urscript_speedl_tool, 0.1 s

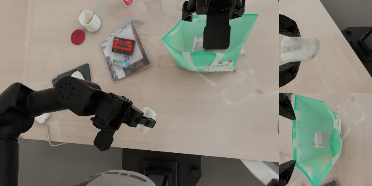R 64 548 263, 1 99 12, -100 0 8, 92. L -158 698 -34, 23 96 -13, -82 26 50, 54. Camera 851, -26 96 9, 97 26 0

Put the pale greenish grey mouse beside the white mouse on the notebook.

speedl(in_tool([0.000, 0.000, 0.000, 0.00, 0.00, 0.00]), a=5) # right
rq_move(1) # right
speedl(in_tool([-0.006, 0.010, -0.002, -0.01, -0.01, -0.03]), a=5) # left
rq_move(218) # left
